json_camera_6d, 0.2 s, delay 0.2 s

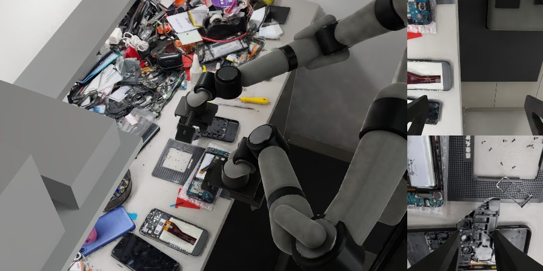R -19 -14 1468, -1 61 79, -95 -25 18, 31. L 69 144 1212, 3 60 80, 93 29 -24, 89. Camera 1217, 0 -60 -80
{"right": {"position": [-0.019, -0.014, 1.468], "rotation": [-0.313, 0.753, -0.579, -0.950, -0.255, 0.183], "gripper": 0.031}, "left": {"position": [0.069, 0.144, 1.212], "rotation": [0.376, -0.746, 0.549, 0.926, 0.286, -0.245], "gripper": 0.089}}

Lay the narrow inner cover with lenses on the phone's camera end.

{"right": {"position": [-0.016, 0.021, 1.426], "rotation": [0.251, 0.773, -0.582, -0.968, 0.196, -0.157], "gripper": 0.025}, "left": {"position": [0.069, 0.144, 1.212], "rotation": [0.376, -0.746, 0.549, 0.926, 0.286, -0.245], "gripper": 0.089}}
